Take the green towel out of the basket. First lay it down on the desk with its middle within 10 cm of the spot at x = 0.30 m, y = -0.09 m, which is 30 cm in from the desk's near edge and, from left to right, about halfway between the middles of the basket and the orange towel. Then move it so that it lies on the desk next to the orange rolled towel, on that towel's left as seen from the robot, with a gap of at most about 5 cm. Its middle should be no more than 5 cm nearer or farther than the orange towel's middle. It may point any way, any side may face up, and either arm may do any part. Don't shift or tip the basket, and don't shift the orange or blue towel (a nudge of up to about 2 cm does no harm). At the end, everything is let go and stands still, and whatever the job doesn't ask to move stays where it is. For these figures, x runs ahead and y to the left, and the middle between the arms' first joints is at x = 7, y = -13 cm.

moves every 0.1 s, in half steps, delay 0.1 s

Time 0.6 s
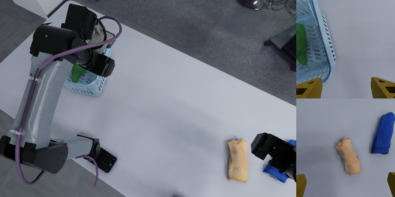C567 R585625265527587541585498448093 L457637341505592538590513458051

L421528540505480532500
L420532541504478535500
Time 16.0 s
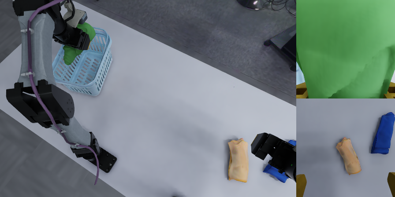C567 R585625265527587541585498448093 L435640367507594533594505467050

hold
hold
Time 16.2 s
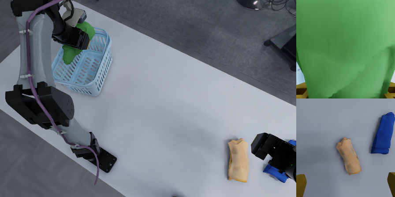C567 R585625265527587541585498448093 L435640366507594534594505467050

L499502503
L499502503
L499502503
L499502503
L499502503
L499502503
L499502503
L499502503
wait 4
L510502494
L521502485
L551502460
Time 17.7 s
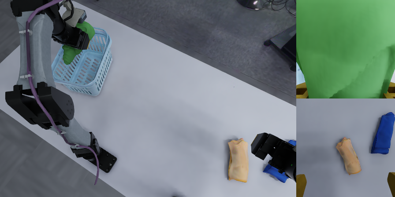C567 R585625265527587541585498448093 L435640366507594534595505468050

L576502436
L602500413
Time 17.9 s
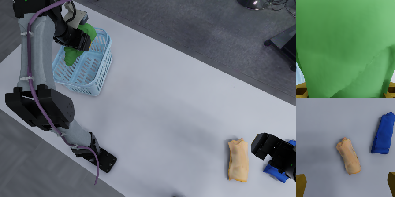C567 R585625265527587541585498448093 L440640362508594532594504466050

L606496409
L605502407501490502500
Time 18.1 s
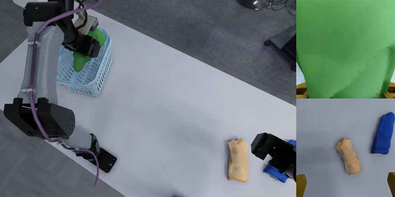C567 R585625265527587541585498448093 L451639354509594533593504463050

L601508412499488503500
L598526411498486504500
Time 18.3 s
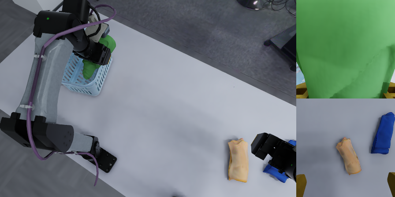C567 R585625265527587541585498448093 L463638344510594534592504461050

L594538411498482504506
L588554413495480503500
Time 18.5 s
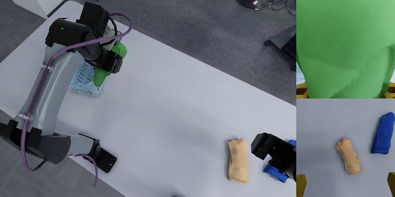C567 R585625265527587541585498448093 L470640338510594532592504460050

L583560420497478502500
R489510502498498501492 L579572429498478501500
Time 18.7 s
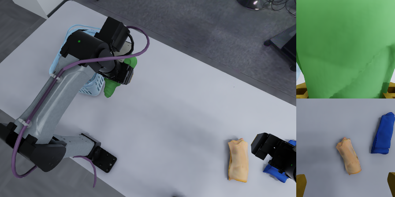C567 R585626265527587541585498448092 L481646328509595529592503460049

R480522502497498502492 L579578434501478502500
R464538505495494503500 L580580436503478501500
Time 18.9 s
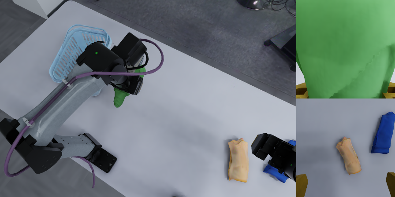C567 R584628265525588540586499449086 L486651323508596527592503460049

R451540508497494502500 L583580436503478498500
R449538507500494500500 L585584440503478498500
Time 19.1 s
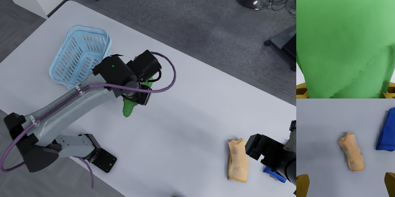C567 R580633266520591537588500452086 L493655316509596527592502461049

R451536508501496497500 L588592440503478501500
R454538509501498497500 L588598440501480502500
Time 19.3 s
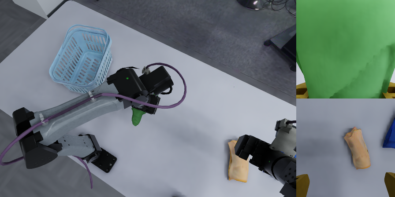C567 R575637266518592536589500455086 L501662310509596526593501463049

R455538511499498498500 L586600441501480502500
R458540511499500498500 L567606455503482501500
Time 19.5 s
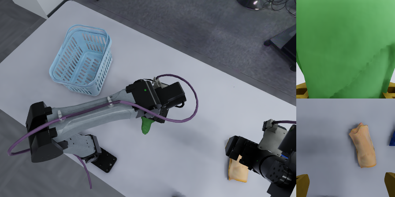C567 R570642267516593534591500458086 L509669304509597524593501464049

R458540511500500500500 L549612468504484500500
R464534510502500499500 L521614488507486500500
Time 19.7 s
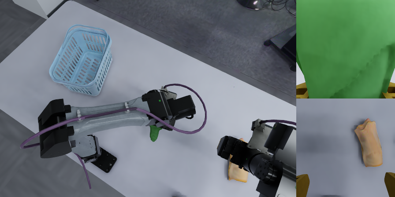C567 R566647267514594532591500460086 L514677300508597523594500466049

R472524508 L507610500508490502500
R488508507507504496500 L501590506510492501500
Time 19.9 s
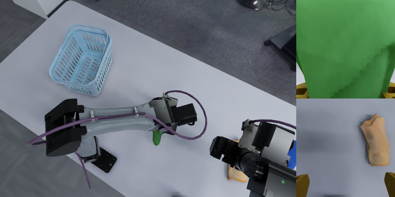C567 R563650268512594531592501461086 L515685299508597523595500469049

R498496504506506494500 L500572507510496501500
R505488504506506494500 L500556507508496502500
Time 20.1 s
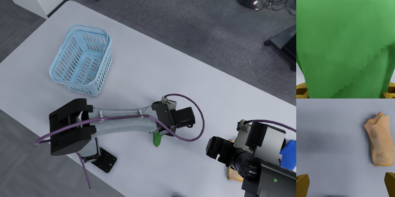C567 R562651268512594531592501460086 L515690299508597524595499470049

R504488502506504494500 L494550506509498504500
R503490501506502494500 L489542504509498507540
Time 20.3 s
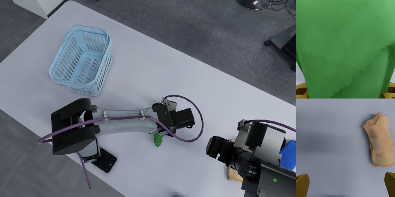C567 R562651268513594531591501459086 L517692299511596524595497470058

R503490501504502495500 L483534503508498509540
R500490500 L482526501506498510523
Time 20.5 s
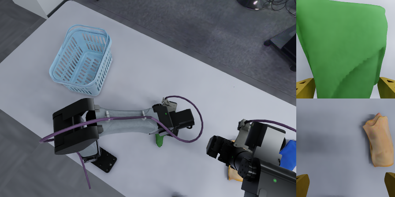C567 R562651268514594532591500459086 L517693300511596525595496470088

R500494500 L479526501507498512500
R500494500 L477526500505500513500
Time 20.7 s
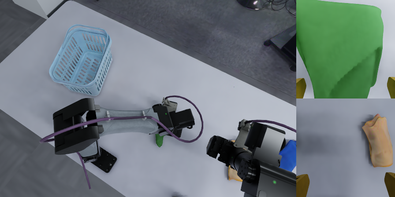C567 R562650268515594532591500459086 L517693300512596525596496471089

R502496499 L477524500505500513500
R500496500 L477522500504500511500
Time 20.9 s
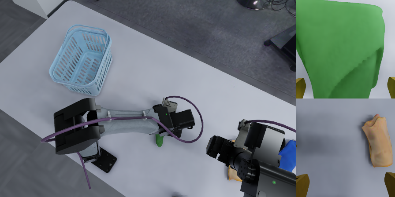C567 R562650268515593532591500459086 L517694300510596526596498470089

L482514501504498507500
L491506501
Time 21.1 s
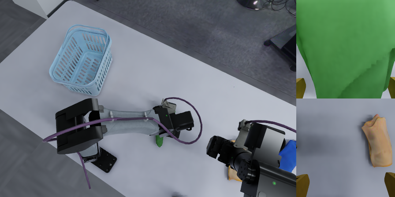C567 R562650268515593532591500459086 L515696300507596527596501471089

hold
hold
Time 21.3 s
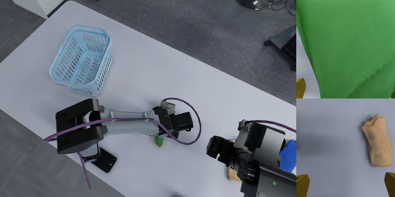C567 R562650268515593532591500459086 L515696300507596528596502471089

hold
L498482497
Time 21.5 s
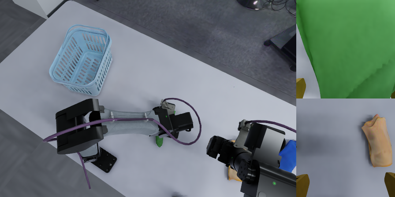C567 R562650268515593532591500459086 L514696300506596528596502471089

L499464494
L497418488
L498372485
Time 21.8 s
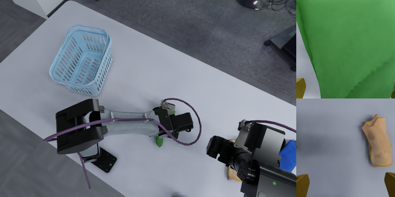C567 R562650268515593532591500459086 L514695299505596527596503471089

R488500507 L489336493
R476502514500498500500 L467328499
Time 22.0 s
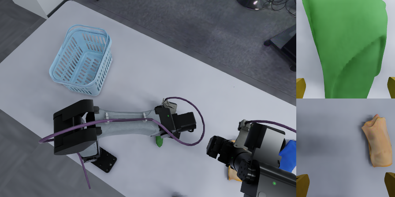C567 R562650268515593532591500459086 L517684298509596528596500471089

R441508530498496501500 L420358522
R417514545497496502500 L390384542497500511500
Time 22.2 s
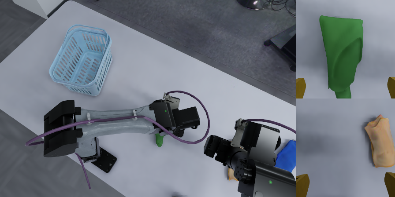C567 R558650270514593533592500462086 L516672299512595529596497471089

R393520559495496503500 L368404560497502511500
R388524567492500502500 L372406563496506509500
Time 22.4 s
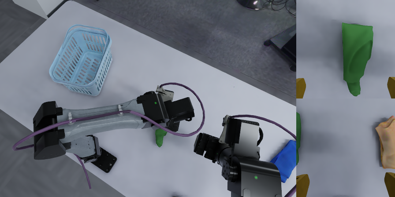C567 R548651274511594532595500468086 L506665305508595530597500475089

R387524572494504501500 L381406558496512505500
R385524573496506500500 L387404553494514501500
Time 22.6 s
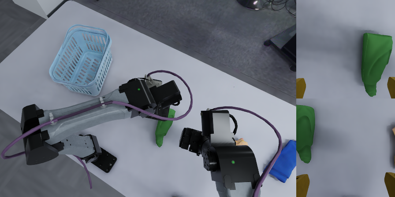C567 R537653279509595530596500472086 L496659312506595530597501477089

R390536573496506500500 L399408549499526498500
R393548574494506501500 L406412542504538495500
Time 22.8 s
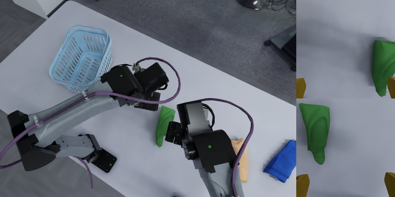C567 R526655285508595529597500474086 L488653319505595531598502479089

R421576566496508500500 L418414538512552493500
R444596559497508499500 L425412538517562490500
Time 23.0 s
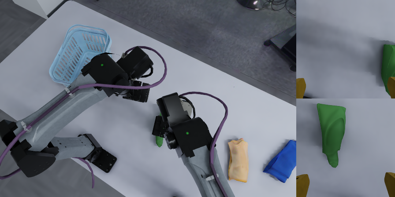C567 R517660290507596527597500475086 L480648323507594532596502473089

R474588541499508498500 L446420530516560488500
R491582524498506497500 L466430521516556488500
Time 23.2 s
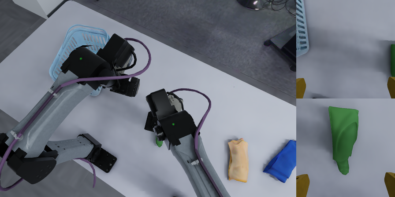C567 R514665294506596528596501473086 L472643328510593535594503465089

R502560511497504495500 L494450501512546488500
R505542504497504495500 L508464490508536490500
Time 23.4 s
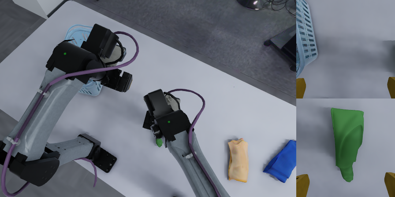C567 R514668295506596529596502472086 L469641330514593535590503456089

R505534501495502496500 L512468486505524490500
R507534496492502495500 L511468487507516489500
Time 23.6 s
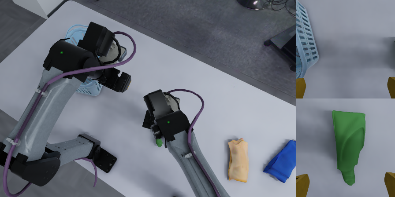C567 R513668296506595531596503472086 L470641330516593534587503451089

R508536490491502493500 L510468489507512489500
R510536489489502493500 L508468490507510489500
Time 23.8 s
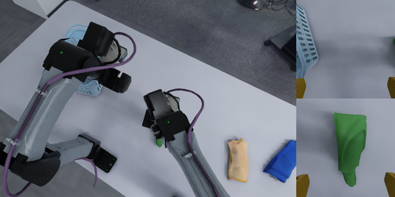C567 R513669296506595531596503472086 L470640330517593534586503449089

R508532490490502495500 L507472491505508490500
R506520494492500495500 L503482493503504493500
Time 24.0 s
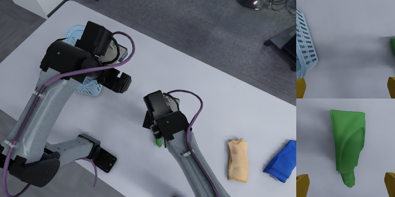C567 R514672296508596528596500471086 L471637329521591536585501447089

R504508495 L502494496
hold
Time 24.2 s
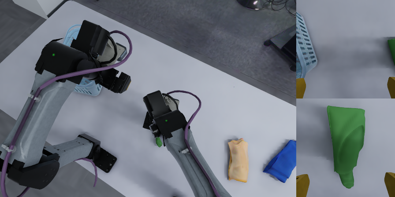C567 R514673295508596527596500471086 L471636328522591536585501447089

hold
hold
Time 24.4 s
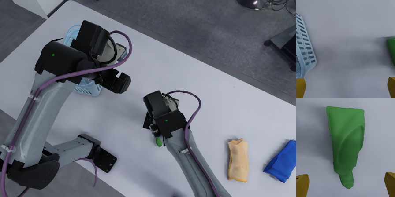C567 R514673295509596527596499471086 L471636328522591536584500446089

hold
R502510499
R502522499
R503548505
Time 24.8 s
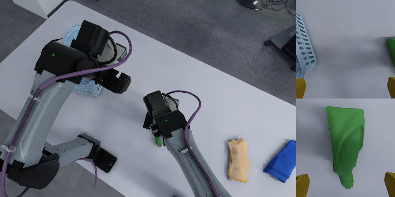C567 R514675295509596526596499471086 L471636328522591536584500446089

R503570512
R502574522
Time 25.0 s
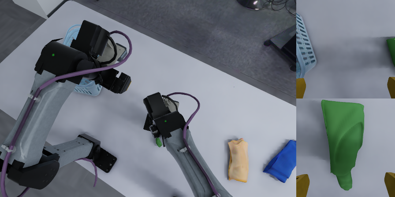C567 R515681294510597523596497471086 L471636328522591536584500446089

R500568528507498503500
R498556536509498504500
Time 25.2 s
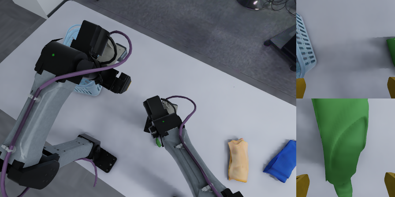C567 R515686294511597522596496471086 L471636328522591536584500446089

R502552538510498505500
R503544536509498504500
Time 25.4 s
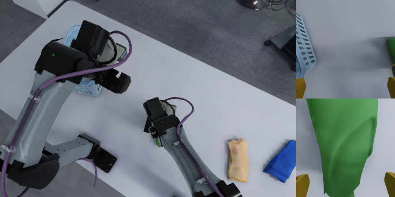C567 R515690296510597523596497471086 L471636328522591536584500446089

R502536531509498504500
R501518525508498505500
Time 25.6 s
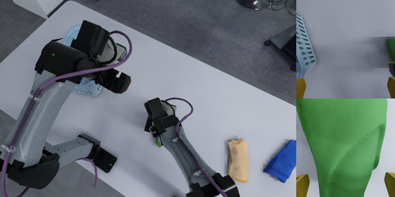C567 R515694297510597524596497471086 L471637328522591535584500446089

R501506521507498503500
R502500515505498504495
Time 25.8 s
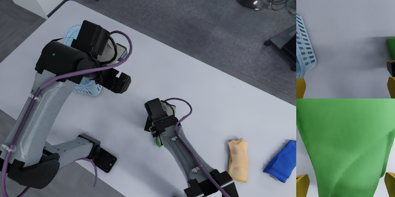C567 R515695298510596526596498471085 L471637328522591535584500446089

R502500511504498502495
R501500509504498502492
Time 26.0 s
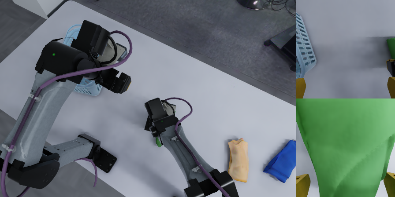C567 R515695299510596526596498471082 L471637328522591535584500446089

R502500508501498502492
R503502505501498502492
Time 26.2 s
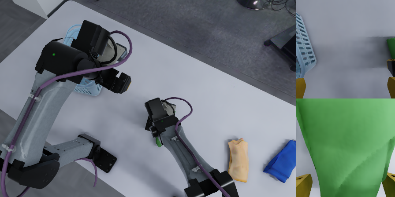C567 R515695299509596527596499471075 L471637328522591535584500446089

R502502503501498502492
R498500501501498502492
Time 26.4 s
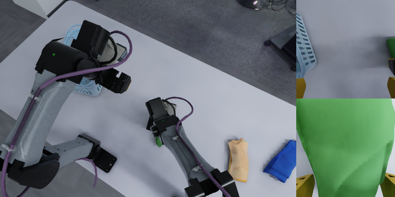C567 R516695300509596527596499471070 L471637328522591535584500446089

R496500498499498503492
R495500499499500503492
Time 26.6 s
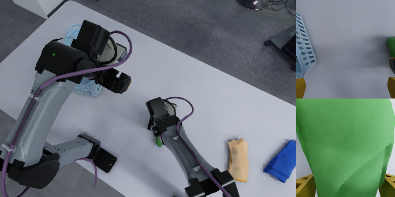C567 R516695300509596527596499472064 L471637328522591535584500446089

R496500498499500503492
R497500499498500501492
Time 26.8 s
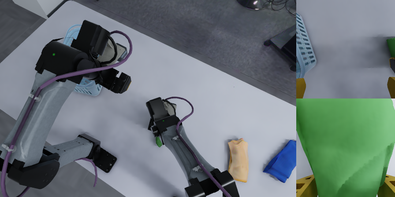C567 R515695300509596527596499472058 L471637328522591535584500446089

R497500499498500501492
R497498499500500500492
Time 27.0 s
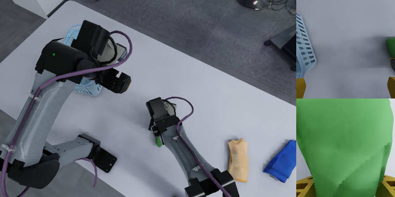C567 R515695300509596527596499472053 L471637328522591535584500446089

R497498499500500500492
R499500498500500500492
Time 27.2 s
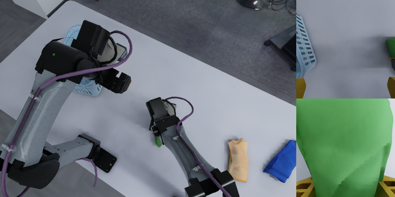C567 R515695300509596527596499472048 L471637328522591535584500447089

R499500498500500500492
R499500498500500500492
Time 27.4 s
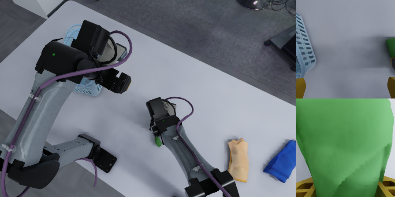C567 R515695300509596527596499472045 L471637328522591535585500447089

R499500498500500500492
R500500500500500500495
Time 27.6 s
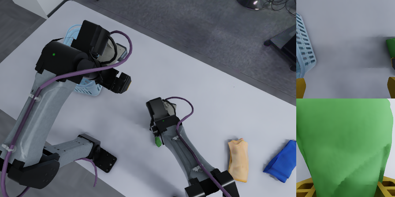C567 R515695300509596527596499472045 L471637328522591535585500447089

R500500500500502500495
R500500500500502500506
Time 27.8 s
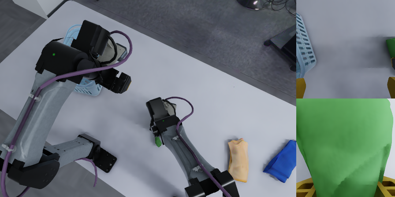C567 R515695300509596527596499472045 L471637328522591535585500447089

hold
hold
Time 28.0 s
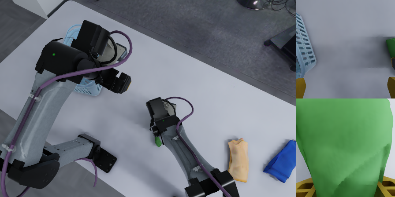C567 R515695300509596527596499472045 L471637328522591535585500447089

hold
R502484499
R502468499
R500430500
